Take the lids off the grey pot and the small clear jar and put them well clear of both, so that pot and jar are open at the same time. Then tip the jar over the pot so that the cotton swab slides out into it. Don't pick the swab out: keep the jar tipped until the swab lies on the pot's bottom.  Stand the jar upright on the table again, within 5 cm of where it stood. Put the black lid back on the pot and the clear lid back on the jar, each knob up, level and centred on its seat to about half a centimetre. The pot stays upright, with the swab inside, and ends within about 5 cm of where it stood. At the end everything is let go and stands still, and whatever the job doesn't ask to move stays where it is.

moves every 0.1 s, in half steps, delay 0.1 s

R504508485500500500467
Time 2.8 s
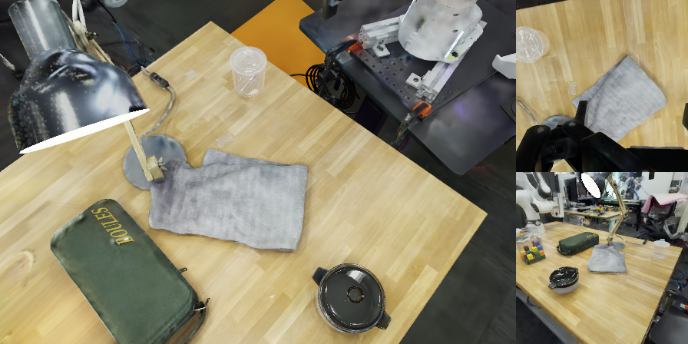C563 R519592364508600500558495419088e611505431

R509518471500500500467
R517540436500500502470
R523554415500500502481
R529564398500500502491
R529562398
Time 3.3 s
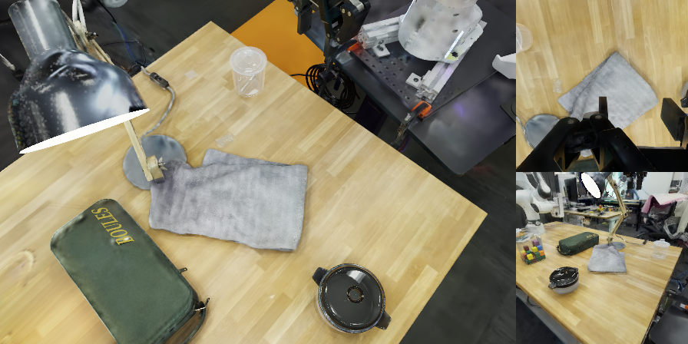C563 R525603347508600501559496419054e606505425

R527560399498502504500
R527560399
R527562399
R525562399500500502500
R525562397500500504500
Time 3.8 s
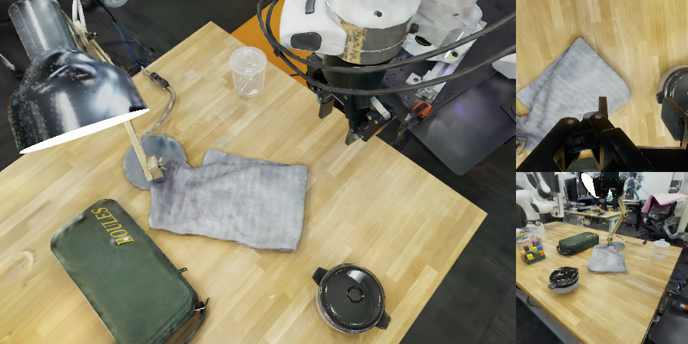C563 R533620321506600500559497419054e596509411

R527560399
R527560399500500504500
R525560397
R527562397498500504500
R527562397
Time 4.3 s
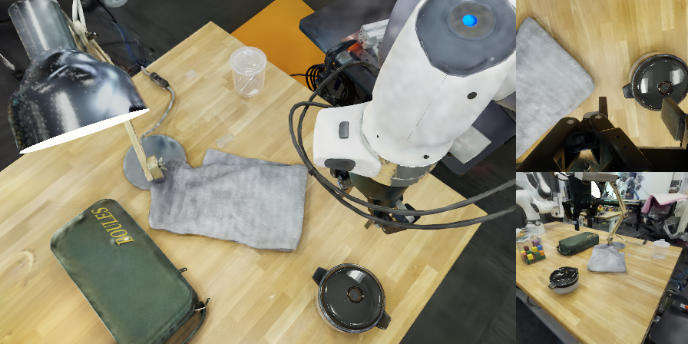C563 R541636294503600500559498419054e586518392

R524568403500502504500
R522574407
R515580432
R507580455500500504500
R498558482
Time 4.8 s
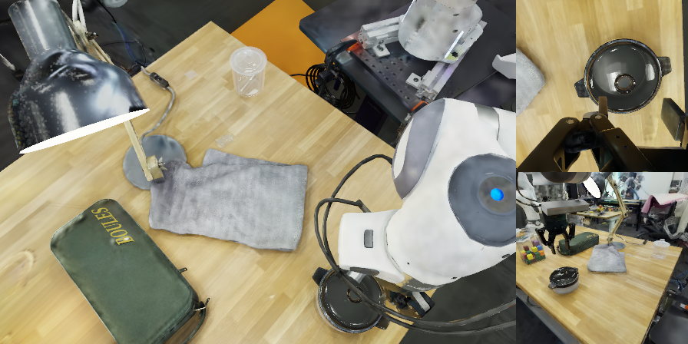C563 R547656275501600500559500419054e580532376

R499536490
R496510498
R496500498
hold
hold
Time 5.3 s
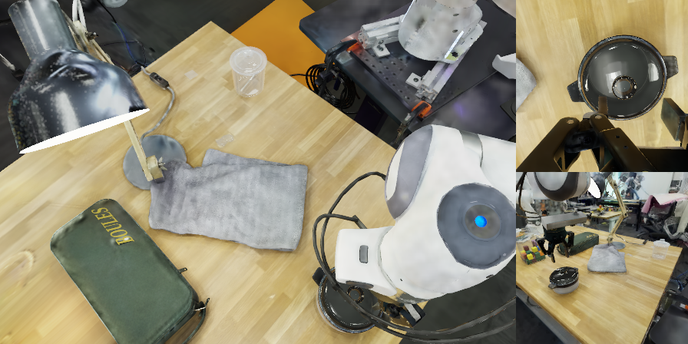C563 R547661274500600500559500419054e579536372

R498510500
R498522500
R496542498
R496554498
R496554498
R498546498
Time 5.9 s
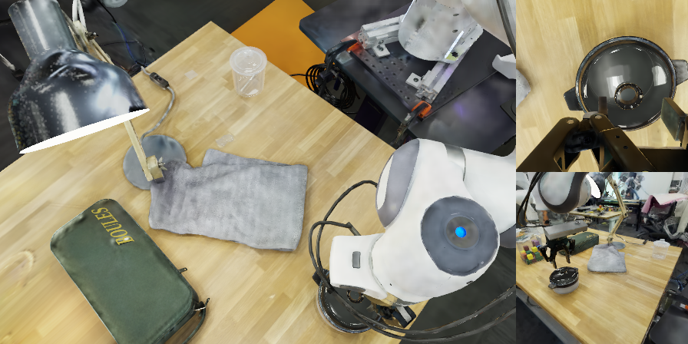C563 R546672275500600500559500419054e578540370

R498528498
R498518498
R498506498
hold
hold
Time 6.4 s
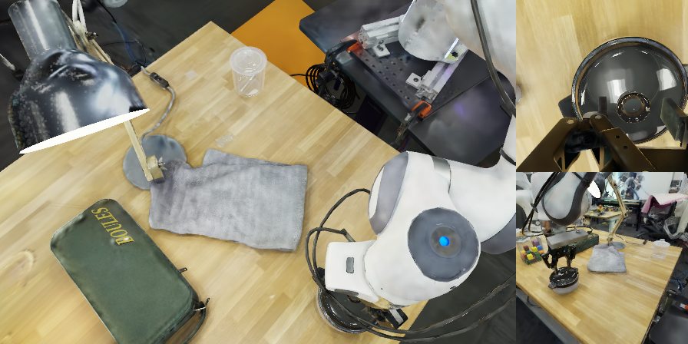C563 R546676274500600500559500419054e577543368

hold
hold
R500500500498500500460
R498498500498500500460
R498500502500500500460
R500500502500500500460
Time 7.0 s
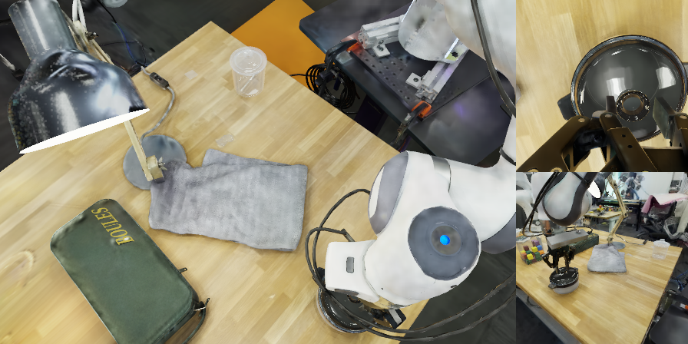C563 R546676274500600500558500419031e577543368

R500500500500500500470
R500500500500500500470
R500490500500500500470
R500480500
R506456521
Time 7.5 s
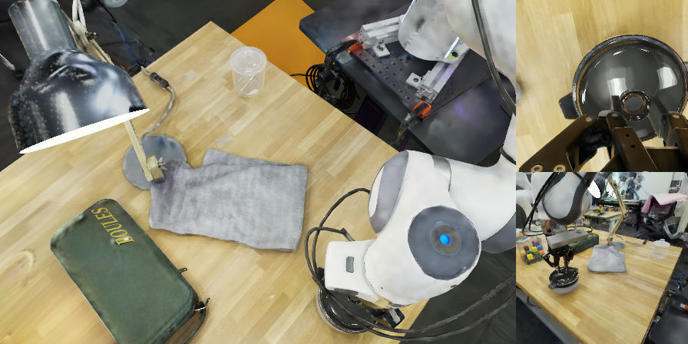C563 R545674274500600500558500419031e578540370

R513442543
R522458588
R525486616
R528510632
R530504626
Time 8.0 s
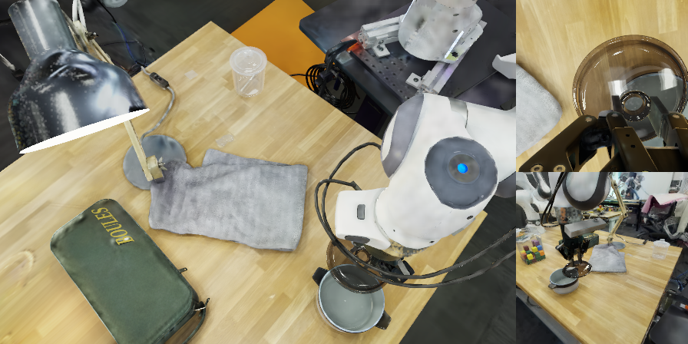C563 R550667297500600500558501419031e582527380

R529514620
R527530616
R517566583
R510584551
R504584516
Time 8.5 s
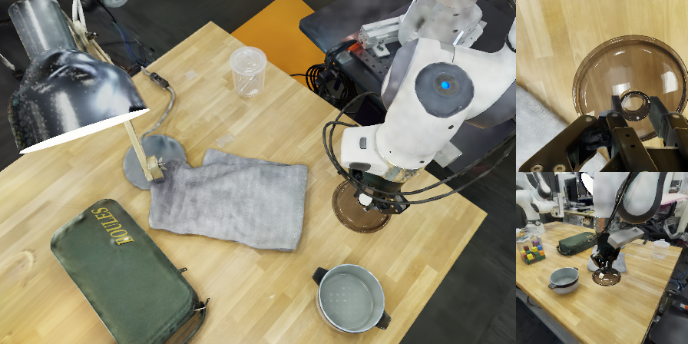C563 R556678322500600500559500419031e583522387

R500572502
R495540494
R496526496
R498512498
R498506498
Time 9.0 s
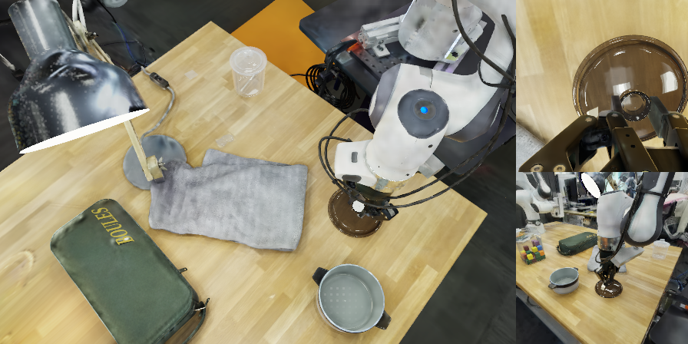C563 R556690323500600500559500419031e579529380

R498500496500500500524
R498500498500500500524
R498500498500500500524
R498500500500500500515
R498500500500500500505
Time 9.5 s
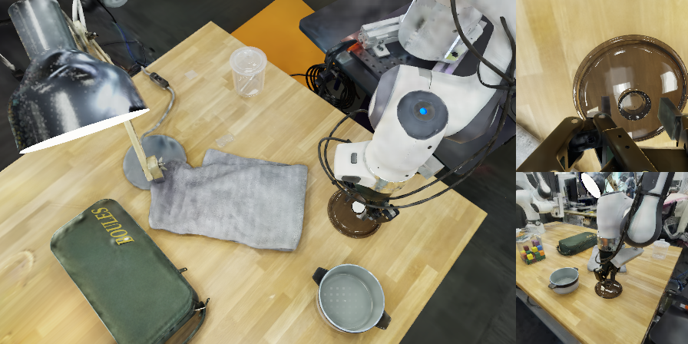C563 R556689322500600500559500419055e579529380

hold
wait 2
R498482502
R498464504
R476442541500490500490
R456436575500478498490
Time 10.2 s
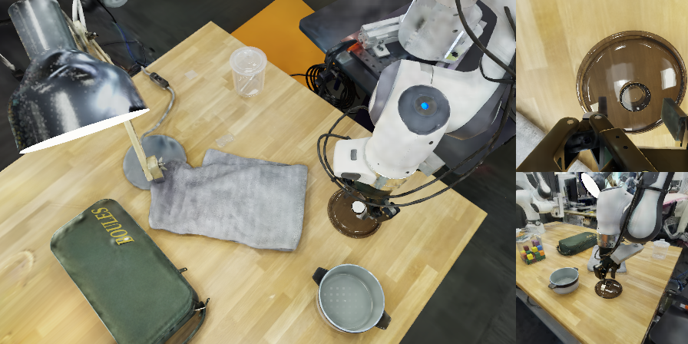C563 R554683324500600500561500421052e579525385

R435448606500470498493
R433462608500466498500
R439472605500462500500
R435470606498460500500
R433468606498456500500
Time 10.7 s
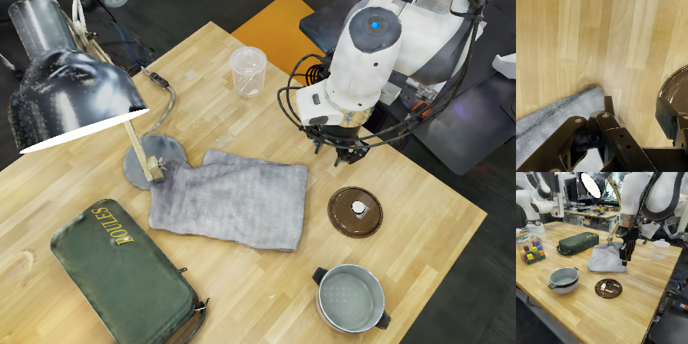C563 R536673352500600500584500445045e578516404

R433468606500456498500
R435470606500456498500
R435470604500454498500
R435470608498456500500
R433470606500458500500
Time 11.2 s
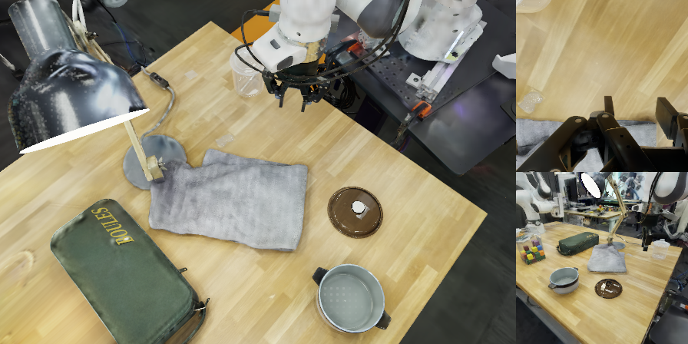C563 R517666380500600500599500484045e579511418

R433470604500460500500
R433470604500462498500
R436480599498466498500
R440488593500472498500
R456516563500482500500
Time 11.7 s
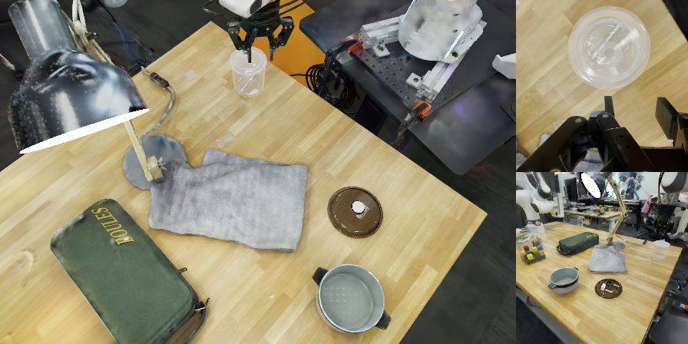C563 R500659407500600500598500517045e578511425

R468536544500488500500
R488540517500494500500
R493530507
R498510496
hold
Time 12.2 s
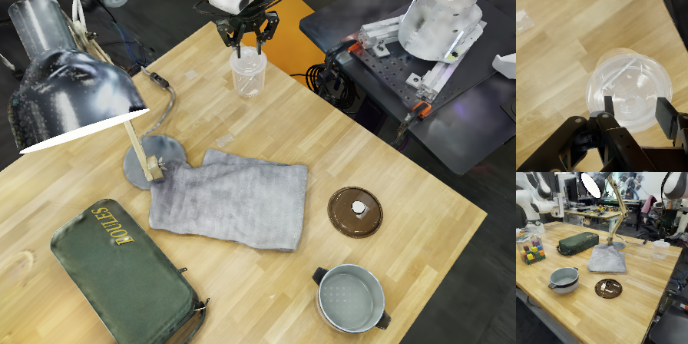C563 R496667413501600500597499523045e571514428

hold
hold
hold
R502496502500500500460
R502492504500500500460
R502494504500500500460
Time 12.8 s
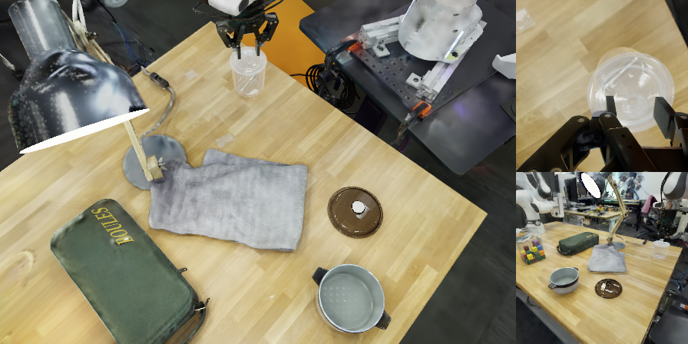C563 R496666413501600501597499522030e571514428

R502498502498500500470
R502502502498500500480
R502502500498500500481
R502492500500500500481
R502482500
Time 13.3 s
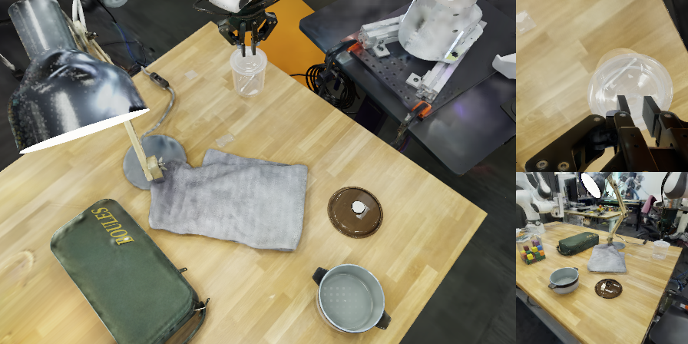C563 R496665413501600500597499522020e572514428

R486458485
R471440471
R435458443
R413488425
R400520412
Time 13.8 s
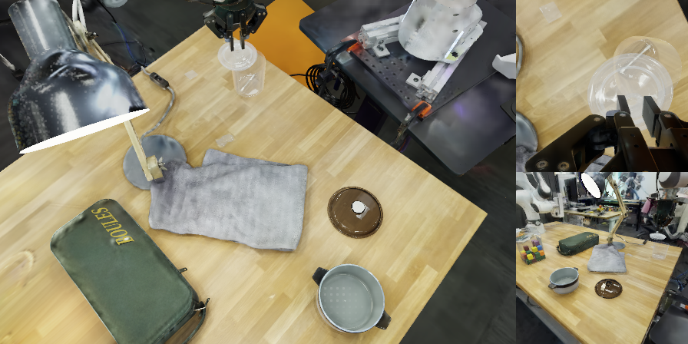C563 R485656403500600500597500522020e571515425

R401524418
R417546435
R430576447
R459606470
R474604487
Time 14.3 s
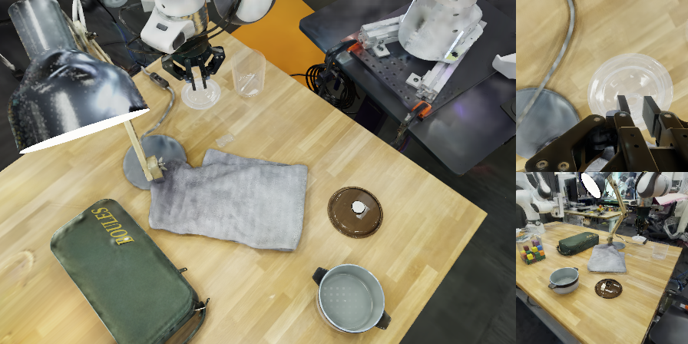C563 R466673387501600500597499522020e552530420

R492580499
R494564501
R496540498
R496526498
R496508498
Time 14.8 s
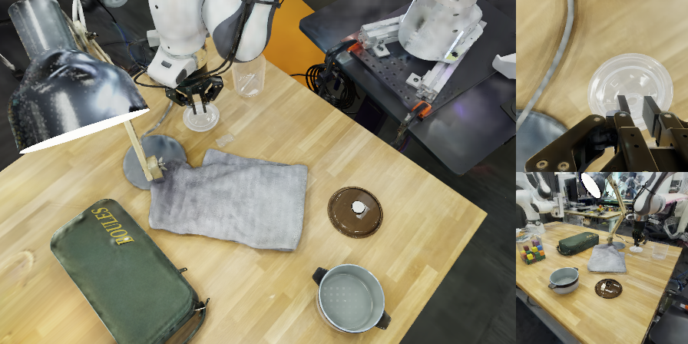C563 R465688387501600500597499522020e543540418

hold
R498502500500500500525
R498502500500500500525
R500502500500500500525
R500500500500500500515
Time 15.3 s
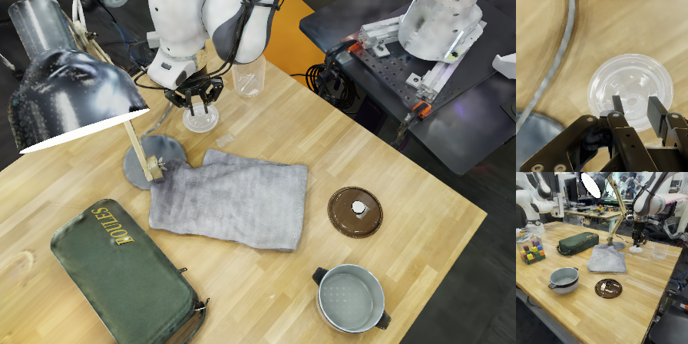C563 R465688387501600500597499522039e542541418

R500498500500500500505
hold
hold
R500482500
R500466500
R515430508494496497490
